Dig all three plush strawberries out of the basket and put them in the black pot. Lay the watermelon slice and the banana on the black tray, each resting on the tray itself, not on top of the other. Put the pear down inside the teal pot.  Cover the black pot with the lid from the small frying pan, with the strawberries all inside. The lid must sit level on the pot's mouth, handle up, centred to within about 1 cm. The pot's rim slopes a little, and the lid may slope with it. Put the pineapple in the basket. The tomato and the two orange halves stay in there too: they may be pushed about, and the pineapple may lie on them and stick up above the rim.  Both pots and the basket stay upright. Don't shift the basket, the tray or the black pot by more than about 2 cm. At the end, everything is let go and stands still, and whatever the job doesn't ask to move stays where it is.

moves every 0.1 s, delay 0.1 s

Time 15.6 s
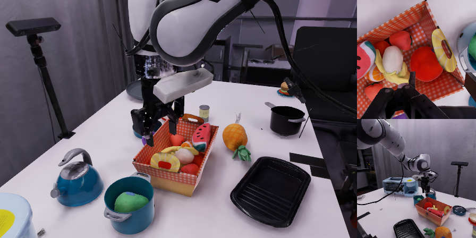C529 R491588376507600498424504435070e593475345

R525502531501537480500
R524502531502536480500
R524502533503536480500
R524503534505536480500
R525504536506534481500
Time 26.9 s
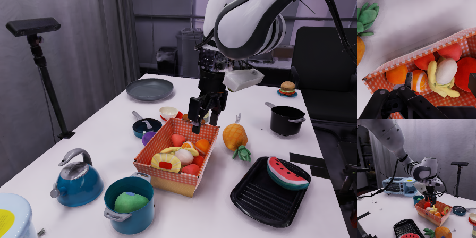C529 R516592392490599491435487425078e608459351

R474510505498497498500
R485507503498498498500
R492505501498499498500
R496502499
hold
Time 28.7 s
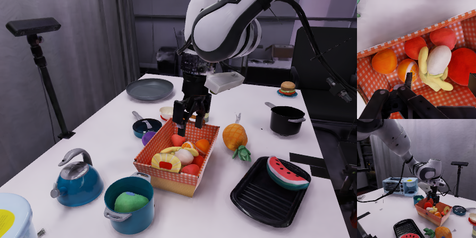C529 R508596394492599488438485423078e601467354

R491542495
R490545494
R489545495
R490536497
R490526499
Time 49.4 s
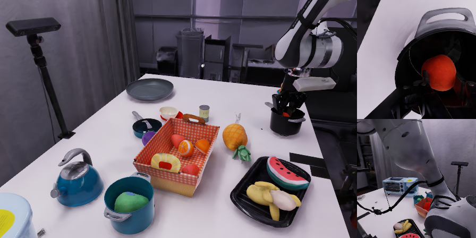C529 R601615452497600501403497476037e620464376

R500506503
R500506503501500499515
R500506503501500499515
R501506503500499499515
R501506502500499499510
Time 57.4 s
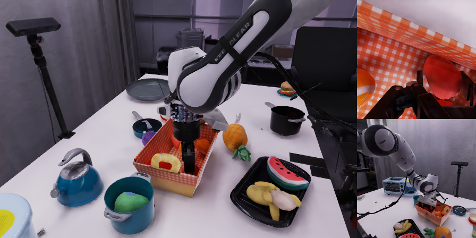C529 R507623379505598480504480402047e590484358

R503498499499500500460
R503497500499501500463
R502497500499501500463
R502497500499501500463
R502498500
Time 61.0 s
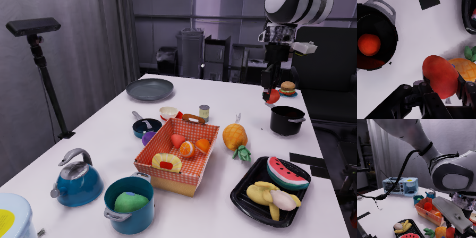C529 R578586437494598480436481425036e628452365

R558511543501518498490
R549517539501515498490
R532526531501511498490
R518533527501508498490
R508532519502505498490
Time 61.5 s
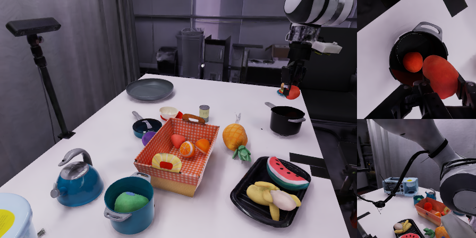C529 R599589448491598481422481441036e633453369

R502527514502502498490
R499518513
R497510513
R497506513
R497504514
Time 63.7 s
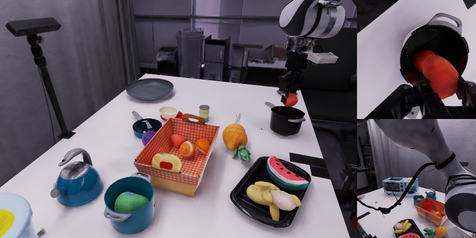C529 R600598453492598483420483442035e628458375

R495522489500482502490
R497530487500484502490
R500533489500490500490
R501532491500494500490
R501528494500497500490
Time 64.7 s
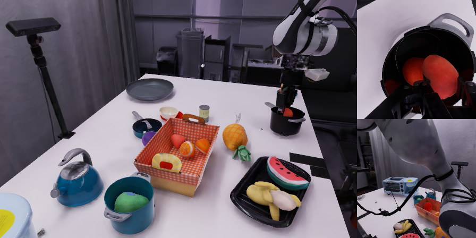C529 R597611447492598481431481430035e625463379

R505507496
R505505497
R504504497501498499514
R504504497501498499512
R504504497501498499512
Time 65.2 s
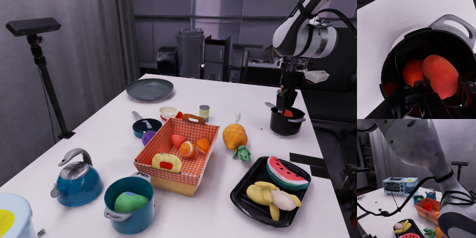C529 R597612447492598481432481430038e625464380

R504504496501498499507
R504504496
R502503497
R501501499
hold
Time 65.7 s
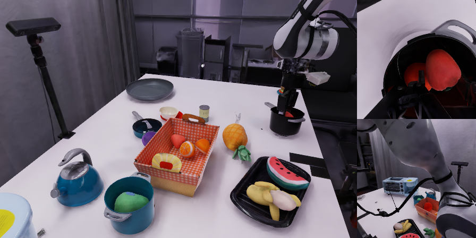C529 R598613446493598481432482429047e625464380

hold
hold
hold
hold
hold
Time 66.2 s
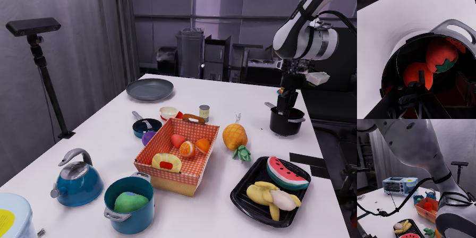C529 R598613446493598482433482428047e624464380

hold
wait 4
R502492498
R505483497
R506473499
R507465499
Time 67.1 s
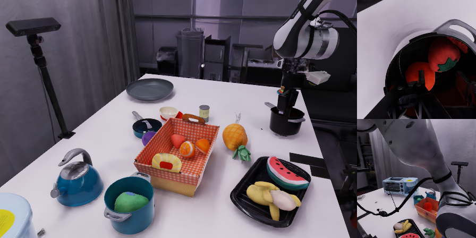C529 R599612447493598483433483428047e625463379

R503453497
R499444495
R474449486502500499500
R450456476506498498500
R430471464509496497500
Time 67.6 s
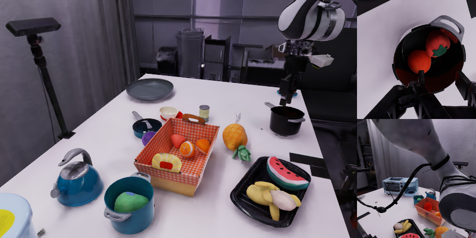C529 R596597449493599485434484426047e628457372

R421484456512495496500
R421493455515494496508
R424498457517494496508
R427499459517494495506
R427499462518494495500
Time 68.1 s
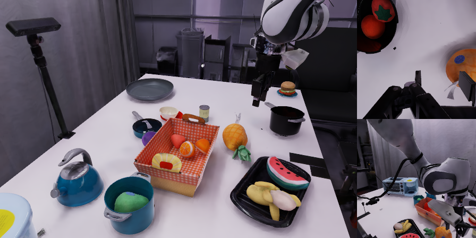C529 R566592435499600501441501419055e622454360

R427499465518494494500
R426501468519494494500
R423502472519494493500
R419504475519494493500
R418505476519495492508
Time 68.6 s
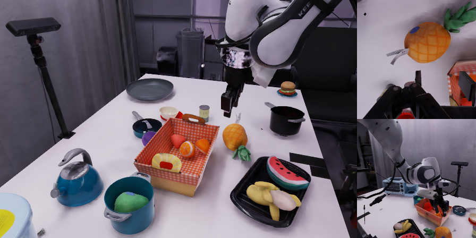C529 R538590417504597523451522415055e612456348

R418506477519495491508
R419508480518496491505
R420510483518497491500
R428518493516498492500
R436526502514498492500
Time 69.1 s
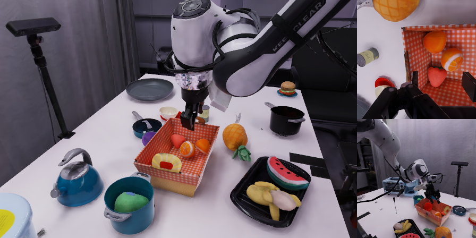C529 R510591403508590542462542417063e597468337

R456532515512499494500
R473535525510500495500
R488530525507502496500
R497522522505502497500
R499511515503503499500
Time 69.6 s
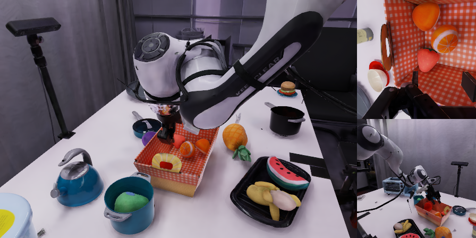C529 R497601405511585552468553421063e586484334

R499504510502503499500
R498501507
R498500506
R500502506
R501502506
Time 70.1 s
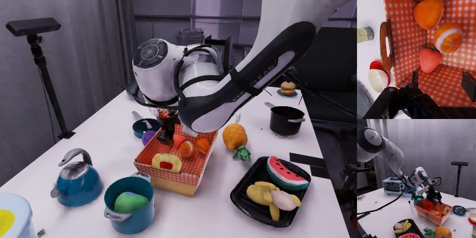C529 R497603407512584553468554422063e585487335

R500503505
R499503503
R498503500
R499502499
R499501498
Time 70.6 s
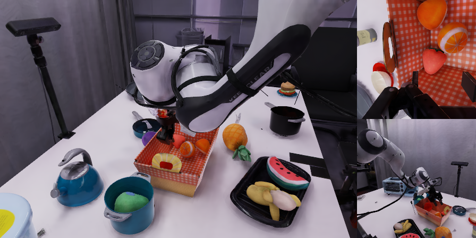C529 R497603409514583554466555423063e584488336

hold
hold
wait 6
R501508506
R501517512499500500500
R502528519
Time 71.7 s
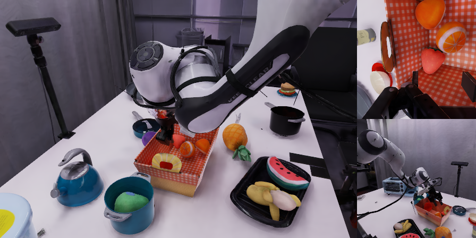C529 R497604409514583553466555423063e584489336

R501536523498500500500
R499540524
R497540523498498502500
R494533518499497502500
R493525513499497502500
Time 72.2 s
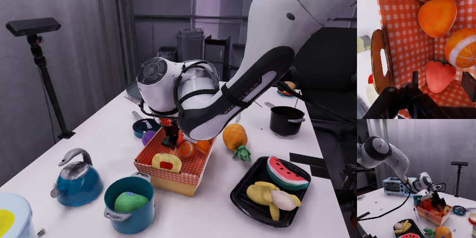C529 R501615416517584552465555424063e582495341

R492515505499497502500
R493508500499497502500
R493503498499497502500
R493502499499498502500
R494502499499498502500
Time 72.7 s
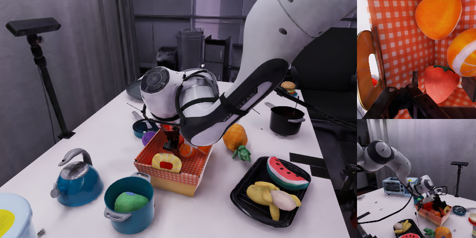C529 R501620419516583553466555424063e581499343

R494502499499498502500
R494502499499498502500
R494502499499498502500
R496502499499498501460
R498502500499498501460
R499502500499499500460
R500501500499500500460
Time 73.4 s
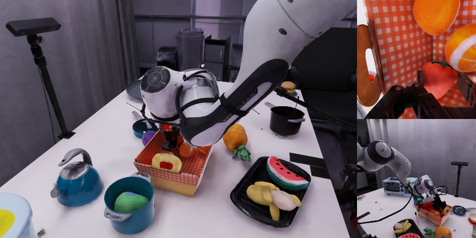C529 R499620418514584553466554423046e581499343

R501501500499500500460
R501501500500500500460
R501501500500500500460
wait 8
R504491496
R507482491
R508466484
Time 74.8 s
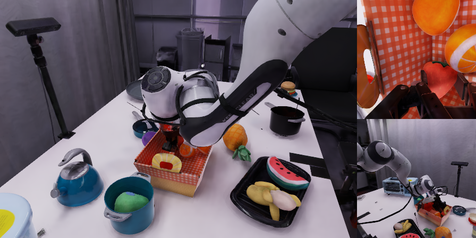C529 R500620418514584552466553423042e581498342

R510450478
R513430471498500500490
R519416467496500499490
R536409470492500498490
R550407475489499498490
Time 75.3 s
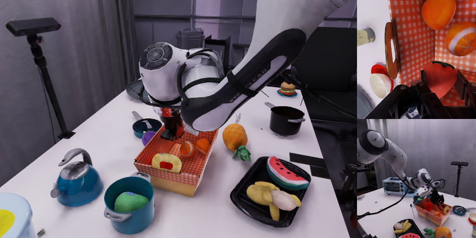C529 R499603412511585552466552422042e586486338

R570421490487498498490
R584436502485498498490
R595459514483497499490
R598476522482497500490
R596488526481496502490
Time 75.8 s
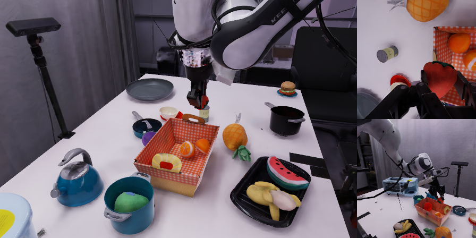C529 R520579415512591539468541415042e604462341

R593493527482495503490
R589494526482495504490
R585494525482495504490
R582493525483495505490
R580492526483494505490
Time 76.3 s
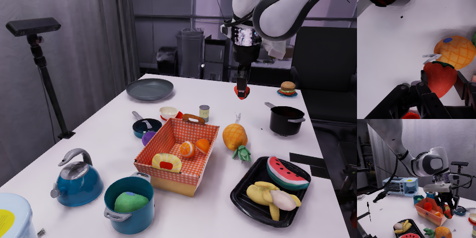C529 R555579431511598518470521407041e621451351

R579494527484494505490
R579496528484494504490
R576505527485495503490
R571514526485495503490
R555527521487496503490
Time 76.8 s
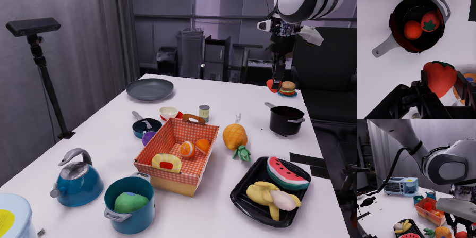C529 R586580446505600500473502404041e630449359

R540539518489496502490
R519543513491496500490
R504543509493496500490
R494534503495497500490
R492524500497498500490
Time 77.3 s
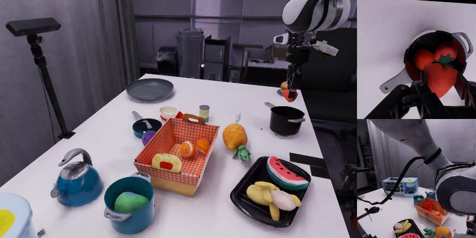C529 R602593451502599489476490403041e628454368

R492512501
R493503502
R493498503
R493497503
R493497503
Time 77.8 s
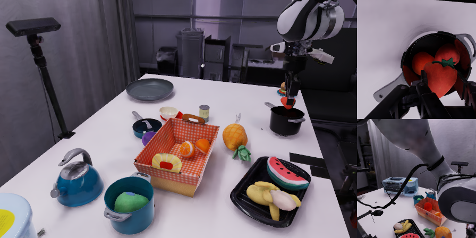C529 R601598450504599488477489403041e625457371

R494498503
R495498502
R497499501
hold
hold
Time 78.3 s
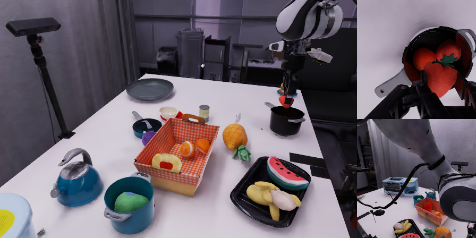C529 R600597451502599488477489403041e626457371

hold
hold
R506505498499494500490
R511511498499488501490
R516518497499483501490
R520523496500481502490
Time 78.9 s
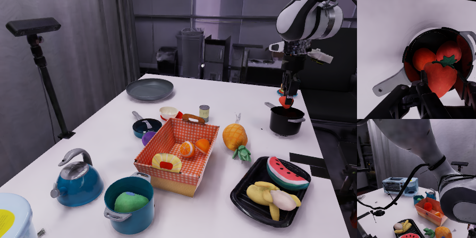C529 R600598451502599487484488402041e626458372

R519526496501486501490
R516528495502492501490
R511525495502496500490
R507523496
R505520497
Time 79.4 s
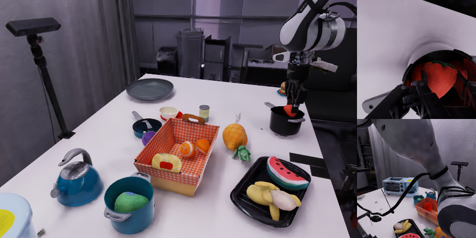C529 R606607450503599487498487401041e626460376

R504518497
R504516497
R504515497
R504511495
R505508493
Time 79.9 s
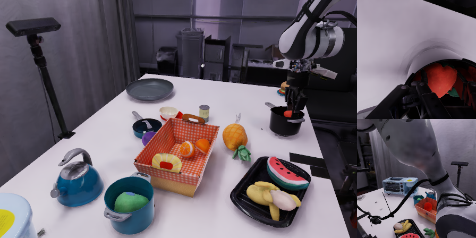C529 R607612450503599487499487401041e624463378

R504504494
R503502495
R502501496501501501514
R502501496501501501512
R502501496501501501512
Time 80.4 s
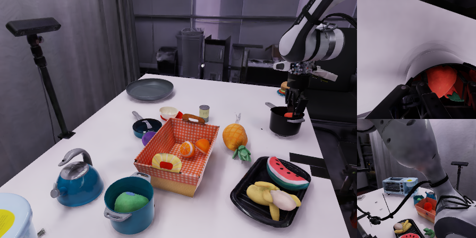C529 R608614449503599487499487401043e624463379

R502500497501500501507
R502499498
R501498498
R500497498
R500497499
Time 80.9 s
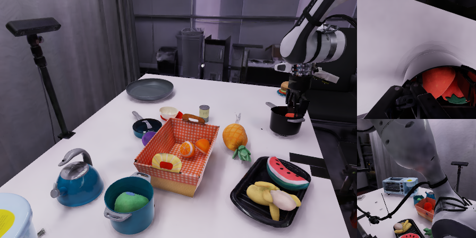C529 R608615448503599488499488401053e624463379

R499497499
R499498500
hold
hold
hold
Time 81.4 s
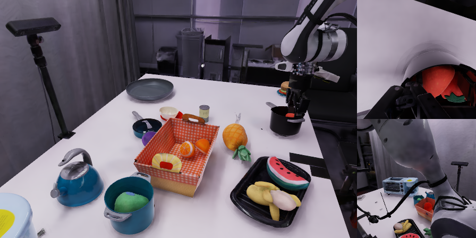C529 R608614448502599488499488401053e625462378

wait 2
R500492498
R499484496
R497474497
R496466498
R489456500500499498500
R484448502500498497500
R461453501503490499500
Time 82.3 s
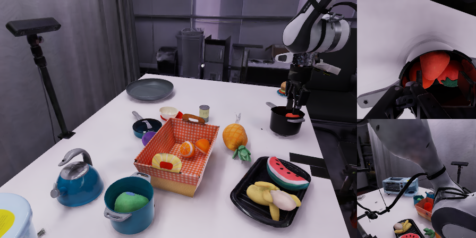C529 R605605449500599489500489401053e627458375

R439460502505481501500
R423474500508473502500
R414486498509467503500
R415496499511463502492
R418502502513461502492
